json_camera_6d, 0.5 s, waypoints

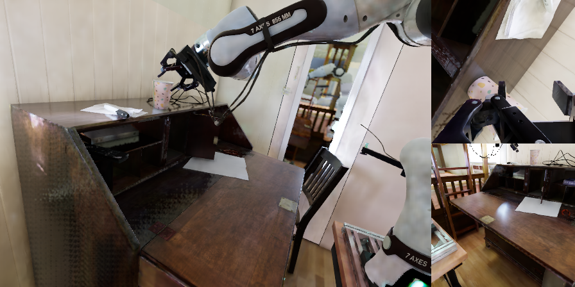R -169 -213 721, -78 35 51, -60 -63 -49, 58. Camera 434, 16 -93 -33
{"arm": {"position": [-0.169, -0.213, 0.721], "rotation": [-0.152, 0.693, -0.705, -0.601, -0.631, -0.490], "gripper": 0.058}}

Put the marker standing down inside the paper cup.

{"arm": {"position": [-0.218, -0.152, 0.623], "rotation": [0.305, 0.902, -0.305, -0.663, -0.029, -0.748], "gripper": 0.048}}
